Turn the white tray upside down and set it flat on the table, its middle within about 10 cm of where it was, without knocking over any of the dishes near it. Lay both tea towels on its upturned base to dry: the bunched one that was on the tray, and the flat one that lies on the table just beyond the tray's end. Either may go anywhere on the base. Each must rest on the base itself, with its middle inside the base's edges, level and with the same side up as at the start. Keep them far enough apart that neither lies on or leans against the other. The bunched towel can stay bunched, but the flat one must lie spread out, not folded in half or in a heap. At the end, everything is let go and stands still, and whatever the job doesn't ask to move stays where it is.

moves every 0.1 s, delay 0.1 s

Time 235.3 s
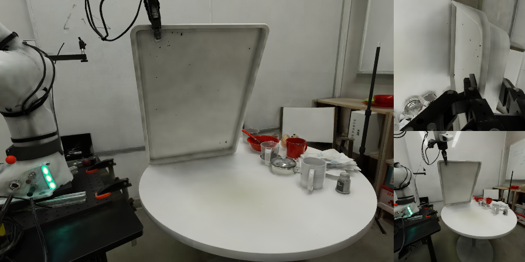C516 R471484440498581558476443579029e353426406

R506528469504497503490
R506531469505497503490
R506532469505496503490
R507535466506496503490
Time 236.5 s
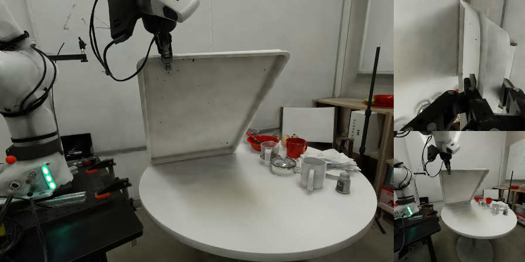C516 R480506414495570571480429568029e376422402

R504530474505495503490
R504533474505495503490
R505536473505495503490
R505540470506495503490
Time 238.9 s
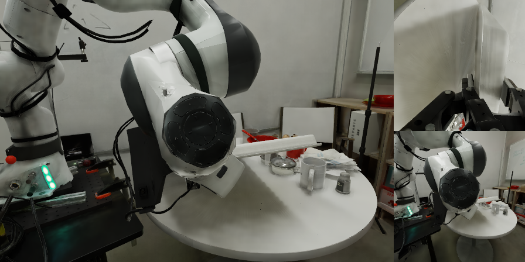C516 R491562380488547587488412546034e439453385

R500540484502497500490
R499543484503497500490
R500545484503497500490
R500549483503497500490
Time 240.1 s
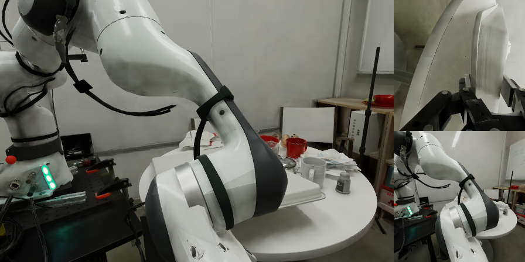C516 R494596372486539591490408538040e449483371

R497537490502498499490
R497532491502498499490
R497527492
R497523492502498499490
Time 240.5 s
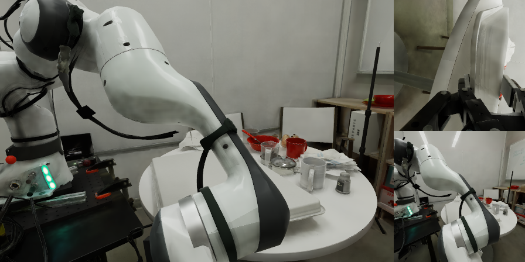C516 R494605371486538591490407537041e450493368

R497520493
R497517493
R496515493
R496514493
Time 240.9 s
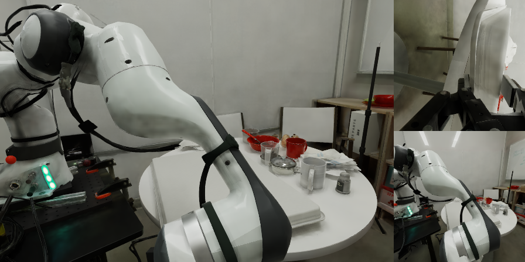C516 R495609371485537592490407536042e450498367

R495514493501499499490
R495514493
R495512493
R495510493
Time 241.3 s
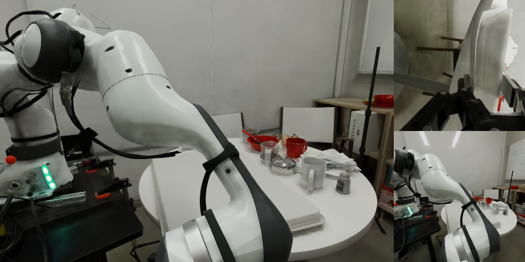C516 R495612371485536592490407535042e449501367

R495507493
R495506493
R495505493
R495505493
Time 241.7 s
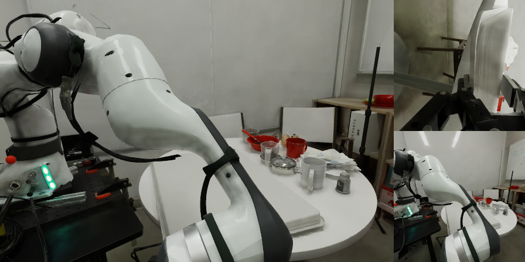C516 R495613371485536592490407535042e449502366

R495504493
R495503494
R495501494
R496500495
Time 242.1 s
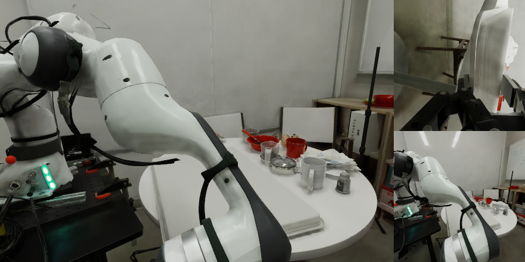C516 R494614370485535592490407534042e449503365

R497499497
R498499499
R498499501
R498499502
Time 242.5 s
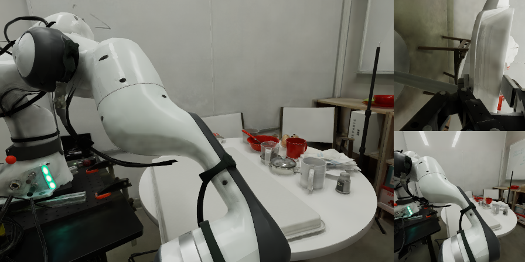C516 R494614369485536592490407535043e448504364

R498499502
R498499502
R498499502
R498500502
R498499502
R498499502
R499499502
R499499502
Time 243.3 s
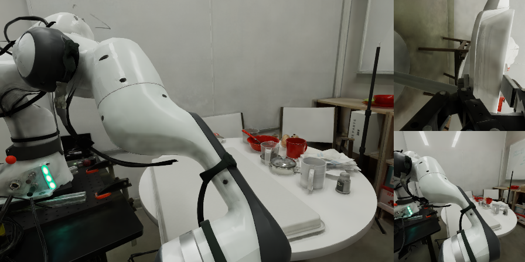C516 R494614369484536592489407535043e448503365

R499499502
R499499502
R499499502
R499500502
R499500502501500500520
R499500502501500501520
R499500501501501501520
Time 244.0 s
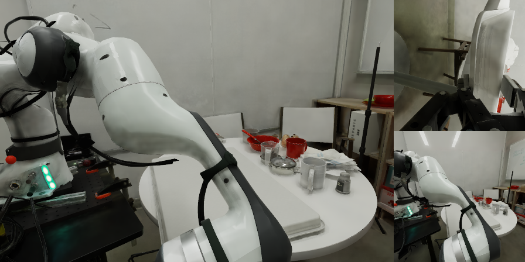C516 R493614369484537591486407535050e448503365

R501498502501502503513
R501496501502504504500
R500497501502504504500
R500498501502504504500
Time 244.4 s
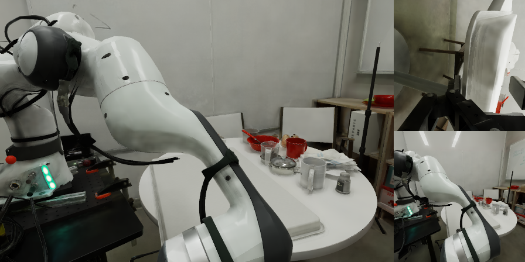C516 R493614369483537591485408535063e449503365

R501499500502504504500
R502499500501503503500
R504500500
R504501501
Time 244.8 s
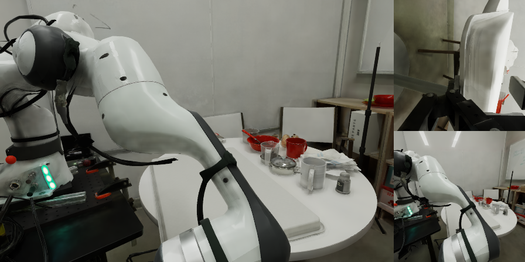C516 R493614369484536592489407535063e448503365

R503501501
R504500489499500499500
R505498477496500498500
R507494464493500497500
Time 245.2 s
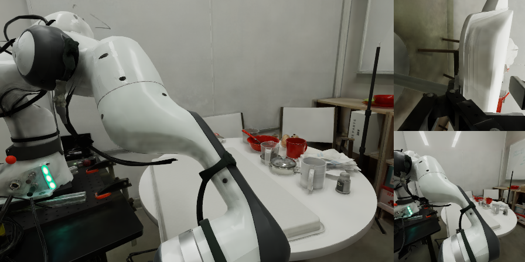C516 R493613368485536592490407535063e448503364

R507490454490500496500
R505491462492499497500
R501472477488498497500
R498454492484497496500
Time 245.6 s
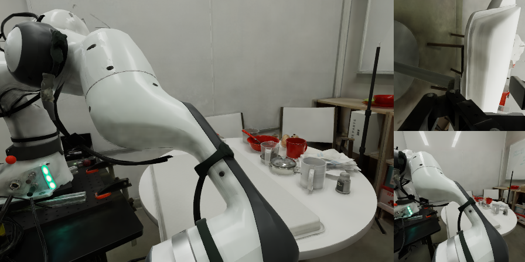C516 R496609357489543590487410541063e447497364

R492446515479496496500
R486441536476494495500
R478452551479493496506
R466468561483494498506
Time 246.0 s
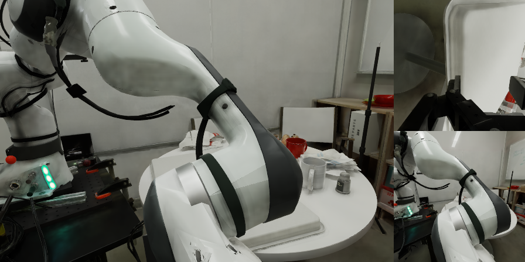C516 R502593359491560579483420558064e447478372

R456485563486495500505
R461497542489496499500
R468495535489495498500
R474492532488495497500
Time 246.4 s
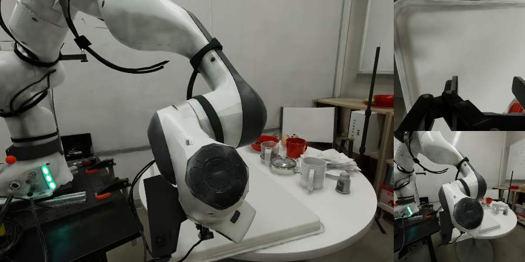C516 R495590376489566574484425564069e445460386

R478488536487494496500
R483488528489494496500
R485487530488495496508
R485487532487496497508
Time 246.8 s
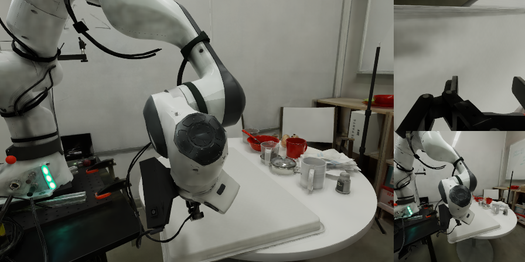C516 R490589388488573568480431570070e440450395

R485487536486496497506
R488488528489496498500
R489487531489496497500
R489487532488497497500
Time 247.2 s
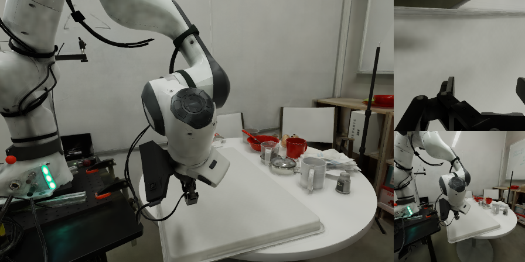C516 R487587397487578561478437575077e434443401

R489488537487497497500
R491489529489497497500
R492488531489496497506
R493488532489496496506
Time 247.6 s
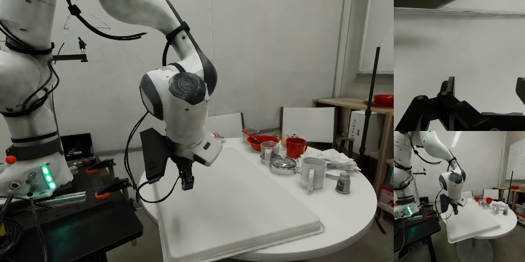C516 R484585409487583554477445580078e427437408

R493489536488496496505
R494490527490496496500
R494490530490496496500
R495490531490496496500
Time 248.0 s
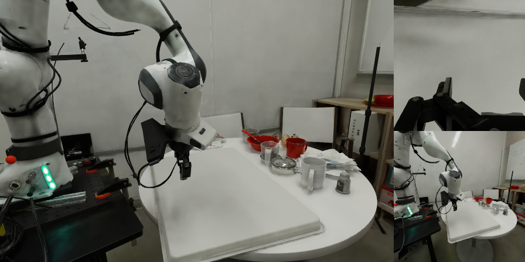C516 R482583420487587547475451584083e421433412

R495490536489496496500
R497491528491496496500
R498492530491495496500
R499492532491495496500
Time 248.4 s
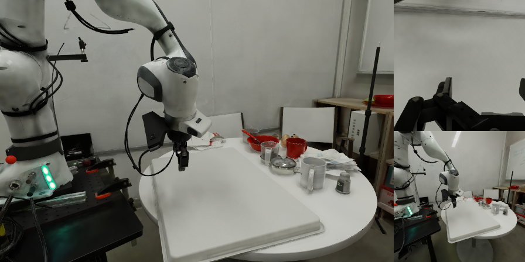C516 R480582432487590542474456586083e417431416

R499493537491495495500
R500493528492495495500
R500494531492495495505
R501494532492496495505
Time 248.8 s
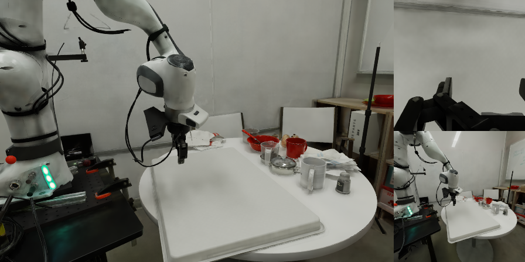C516 R478582443487592536472462588084e415430419

R501494538492495495500
R502494530493496496500
R502495532494495495500
R504496534494495495500
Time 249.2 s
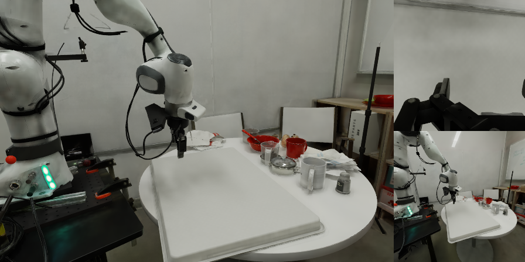C516 R476582453488594531470467589088e413430423

R505497540493495495500
R506497532494496495500
R508498536495495495500
R510500539495495495500
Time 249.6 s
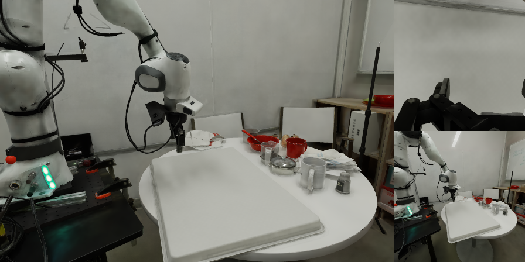C516 R475581463488596527468470590088e412430426

R511502544494495495500
R512503536495495495500
R511505539495495495500
R511506541495495495500
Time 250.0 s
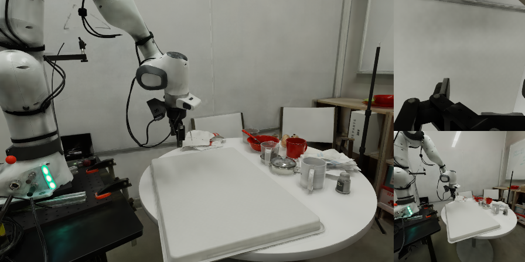C516 R474581474489597523466474590088e412431430

R512506547495495495500
R512505539496496495500
R511506541496496495500
R511506543496495495500
